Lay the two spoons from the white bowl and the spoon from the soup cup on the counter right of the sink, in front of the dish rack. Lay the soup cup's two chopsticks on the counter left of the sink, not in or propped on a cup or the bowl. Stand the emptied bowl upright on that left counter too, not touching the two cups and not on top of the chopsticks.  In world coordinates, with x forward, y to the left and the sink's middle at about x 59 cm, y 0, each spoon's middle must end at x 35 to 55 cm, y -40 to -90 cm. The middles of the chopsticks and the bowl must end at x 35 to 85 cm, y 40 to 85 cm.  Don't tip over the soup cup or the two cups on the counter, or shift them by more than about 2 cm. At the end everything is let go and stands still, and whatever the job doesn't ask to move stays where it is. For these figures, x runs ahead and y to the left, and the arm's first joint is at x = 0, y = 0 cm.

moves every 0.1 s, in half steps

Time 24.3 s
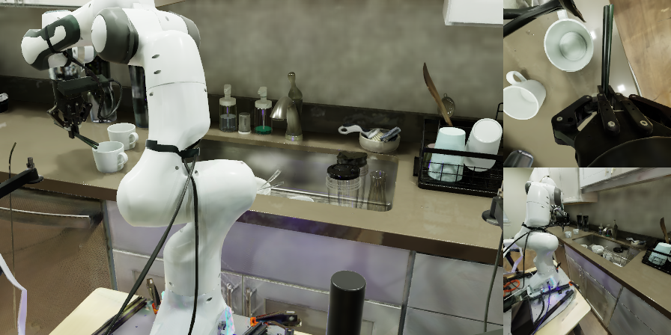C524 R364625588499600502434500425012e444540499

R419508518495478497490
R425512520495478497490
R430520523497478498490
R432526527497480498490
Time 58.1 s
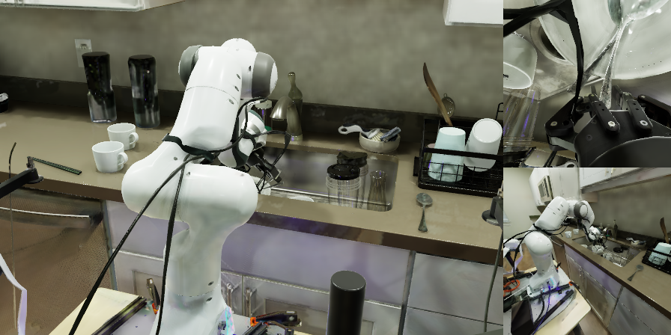C524 R517680634557576530447507585035e483561521

hold
hold
hold
hold
hold
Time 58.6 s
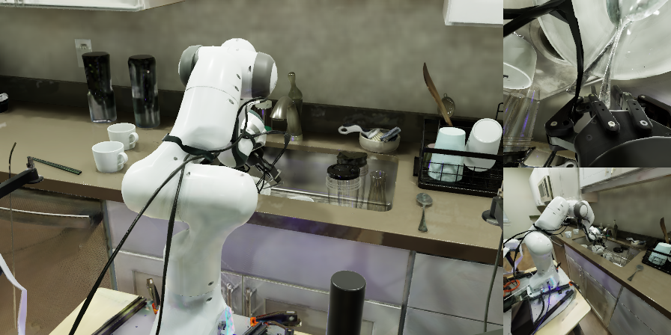C524 R517680634557576530447507584035e483561521

R499500497500502500465
R499500497500502500465
R501500498500502500467
R501500498500502500476
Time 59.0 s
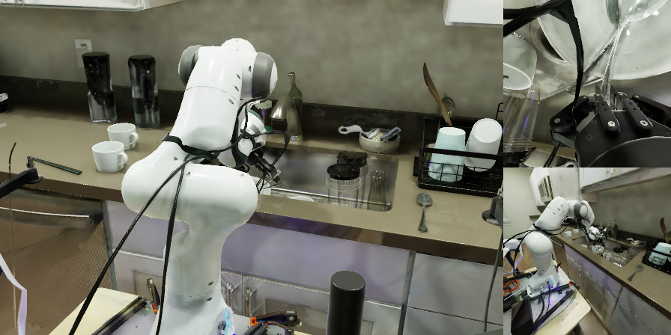C524 R517680634557577530447507585020e483561521

R501500498500502500480
R501500498500500500480
R501500498500500500480
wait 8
R500478500
R500456500
R493418496
R487386491
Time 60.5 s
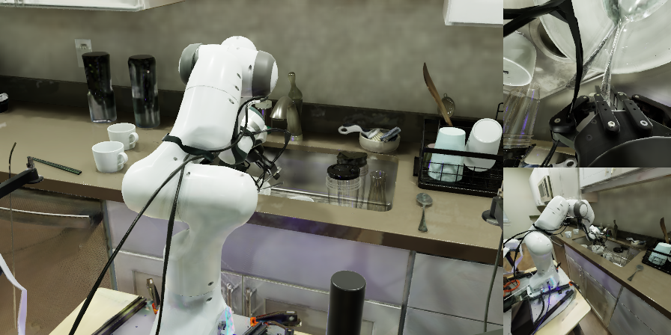C524 R516676636556577530447505585020e483559519

R466388475497494501490
R447406456493488500490
R432430439492484502490
R426446430490484501490
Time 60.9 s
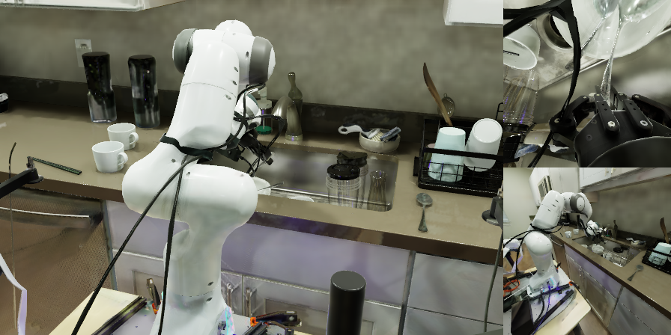C524 R509663634553578533442506581020e481550513

R431452424491484503490
R439452422492482505490
R455450418492482505490
R469448415494482506490
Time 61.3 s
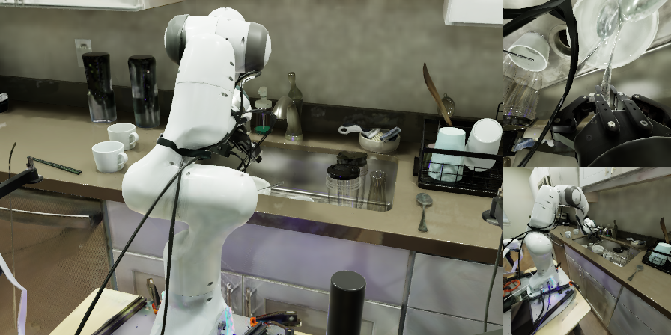C524 R500658626550580534435508576020e479542506

R488450413494482506490
R499452411496484507490
R512452408496484507490
R521454406497484505490
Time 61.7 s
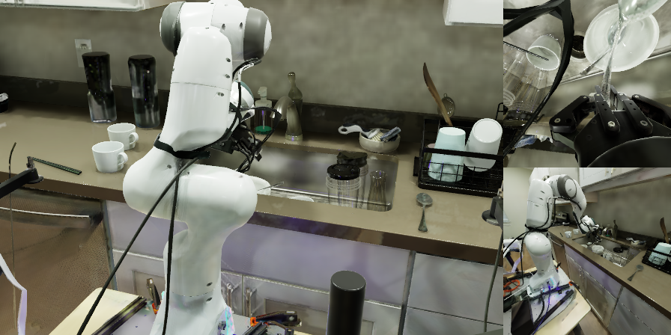C524 R501653616545582535429508570020e479535497

R529452402497484505490
R534452400497486505490
R538452398497486505490
R540452399497486505490
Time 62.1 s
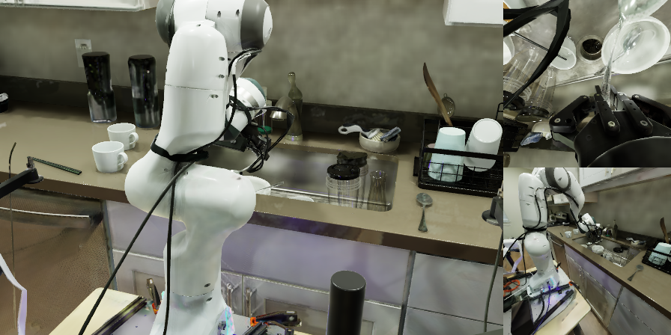C524 R507647605540584536424509565020e479529486

R540454402498484506490
R544456404499484504490
R547460409499486504490
R551462411499486504490
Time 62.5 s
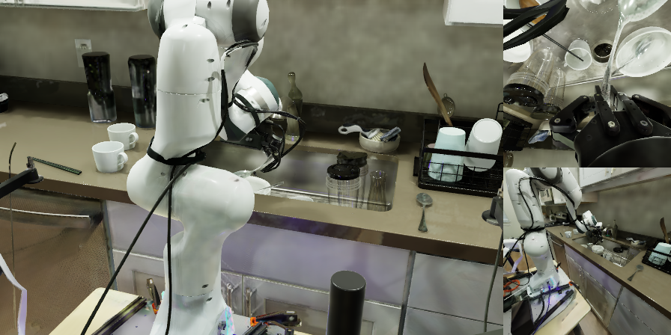C524 R515643593536586537420508559020e477525476

R555466419499488504490
R559470424501488503490
R563474429501490503490
R567478434502490501490
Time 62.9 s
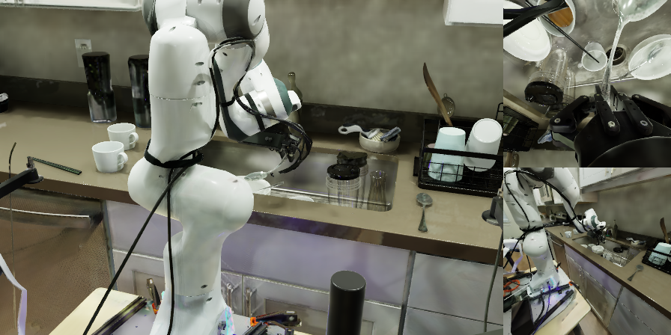C524 R525640584532587537417508555020e476523469

R570482441502490501490
R574484446502490501490
R576486447502492501490
R575488451502492501490
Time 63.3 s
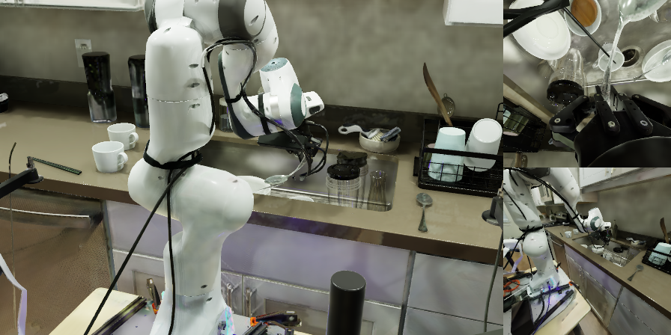C524 R538639576530588537415508552020e477522466

R574488453503490502490
R572488456503490502490
R571488458503490502490
R571490461502490501490
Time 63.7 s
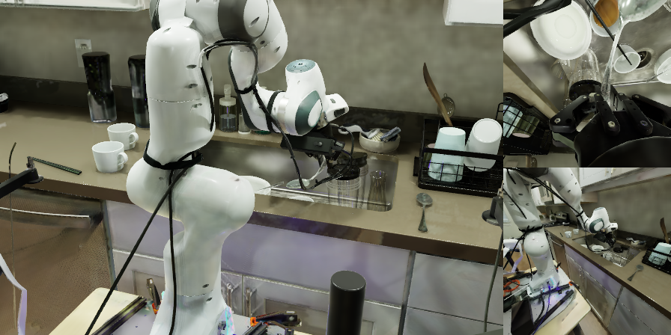C524 R551639568527589537413506548020e479522465

R575490463502490501490
R578488465500490500490
R578490468499490502490
R580494469498490503490
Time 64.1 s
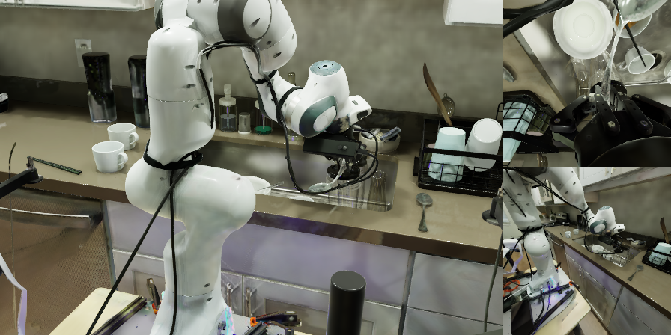C524 R563638561525589539411506544020e480522464

R582496473498492503490
R585498472498492503490
R587498473495492504490
R588498471495490504490
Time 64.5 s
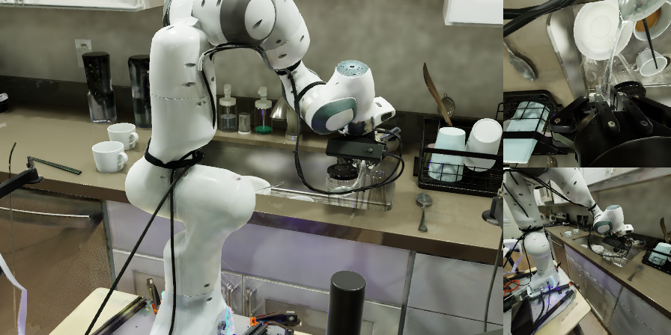C524 R575637555523589539409505541020e483523466

R592498469497490505490
R595498469498492503490
R596498467498492503490
R596498467498492503490
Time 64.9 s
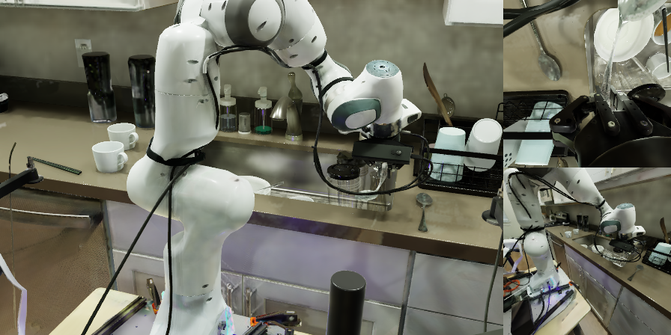C524 R587637548520590539407505537020e487525469

R597498468498492503490
R597498468498492503490
R597498468498492503490
R597498468498492503490
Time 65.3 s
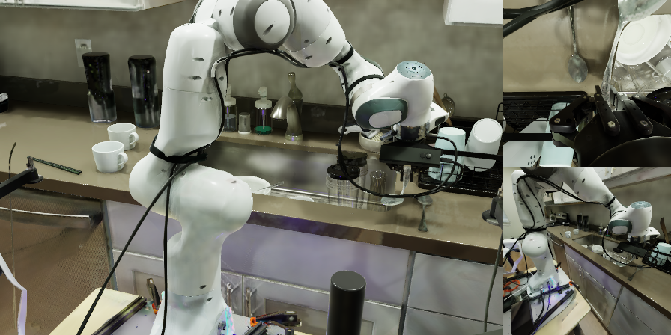C524 R600637542517591538406504533020e493527473

R599498469498492503490
R599498469498492503490
R594502473496492502490
R590506475496492502490
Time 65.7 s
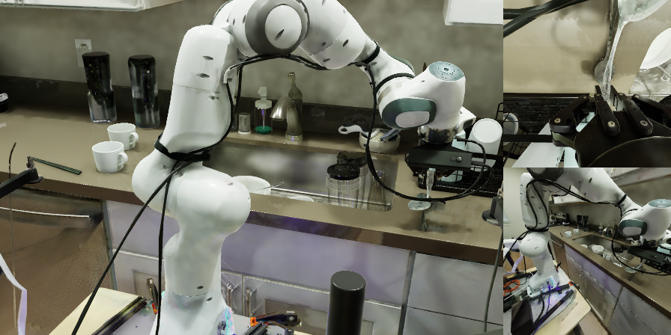C524 R613637536515591538405503530020e500531477

R581516482498494503490
R574522486
R564524489
R546518499
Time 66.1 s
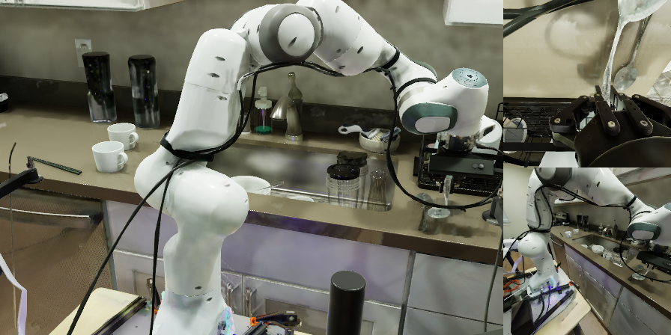C524 R622640532514592537404503528020e506535480

R537516502
R529512507
R526510505
R524508504
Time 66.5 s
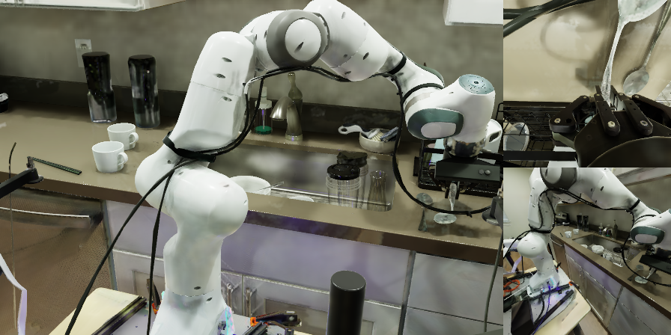C524 R625644531514592537404503528020e509538482

R521506504
R516508505
R513508506
R510510507
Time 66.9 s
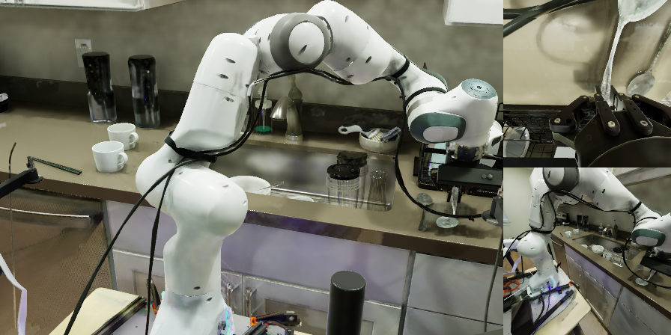C524 R626646531513592537404503528020e511540483

R510506507
R510500507
R510494507
R510492507
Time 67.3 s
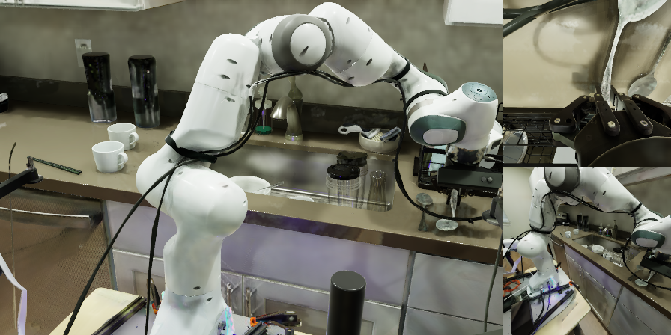C524 R626648531513592537404502527020e512540483

R510490507
R508492505
R505496503
hold
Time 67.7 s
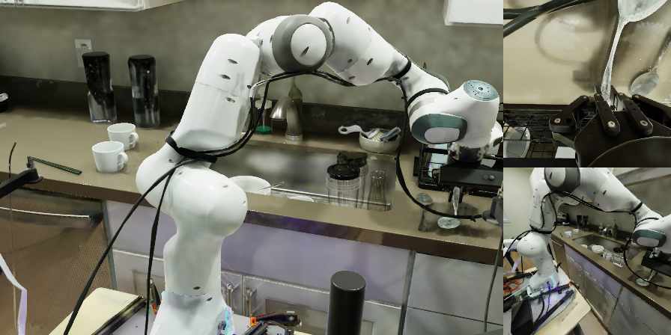C524 R627646532513592537404503528020e512541483

hold
hold
hold
hold
hold
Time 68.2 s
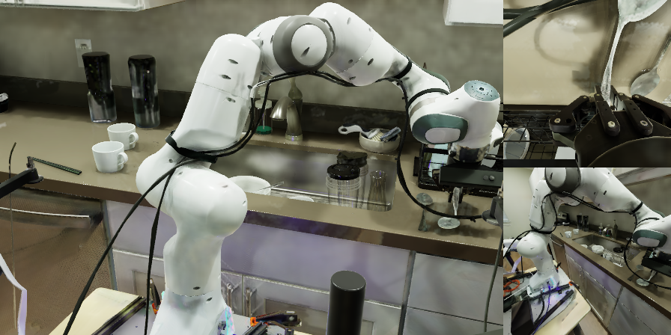C524 R627646532513592537404502528020e512541483

R500500500500500500517
R498498499500500500517
R498498499500500500517
R498498499500500500510
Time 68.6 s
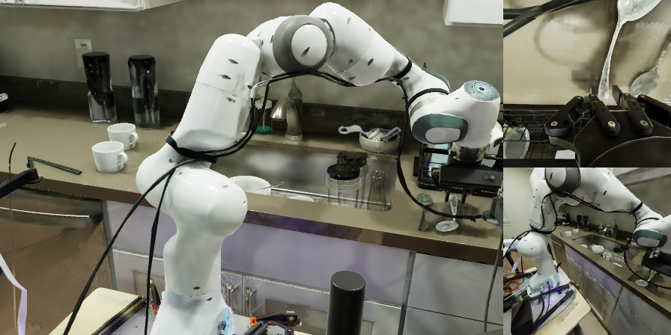C524 R627646532513592537404502528036e512541483

R492464502
R486430503
R466428511500506500500
R445438514499516502500
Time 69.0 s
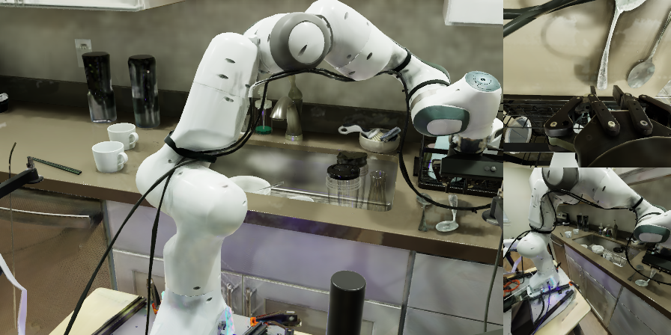C524 R627640534514591539404502528037e510539482

R419464518498522503500
R400488521496524502500
R393500521497526501500
R391504520497528498500
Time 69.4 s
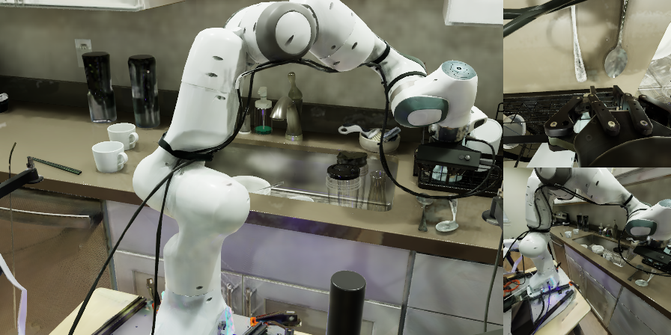C524 R616637540515591538407500537037e503534480

R391502517498528499500
R390500514498528499500
R393498514499528497500
R393498514499528497500
